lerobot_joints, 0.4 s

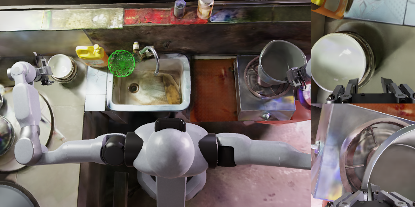R joints -54 -25 6 93 18 21 -68, 352 -566 245, 13 3 -99, 96 25 13, 6. L joints 123 -6 -93 -80 3 -4 76, 392 654 191, 22 3 -98, -96 -17 -22, 41. Camera -28 -6 1487, 21 7 -98, 1 -100 -6
{"right_j1.pos": -53.6, "right_j2.pos": -24.9, "right_j3.pos": 6.0, "right_j4.pos": 93.3, "right_j5.pos": 17.8, "right_j6.pos": 20.9, "right_j7.pos": -67.9, "right_grip.pos": 6, "left_j1.pos": 122.8, "left_j2.pos": -5.8, "left_j3.pos": -93.1, "left_j4.pos": -80.0, "left_j5.pos": 3.2, "left_j6.pos": -4.5, "left_j7.pos": 75.6, "left_grip.pos": 46}

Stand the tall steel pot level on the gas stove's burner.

{"right_j1.pos": -54.5, "right_j2.pos": -25.8, "right_j3.pos": 6.0, "right_j4.pos": 93.2, "right_j5.pos": 18.5, "right_j6.pos": 21.2, "right_j7.pos": -67.1, "right_grip.pos": 0, "left_j1.pos": 122.8, "left_j2.pos": -5.5, "left_j3.pos": -93.0, "left_j4.pos": -79.2, "left_j5.pos": 3.0, "left_j6.pos": -4.0, "left_j7.pos": 75.4, "left_grip.pos": 45}
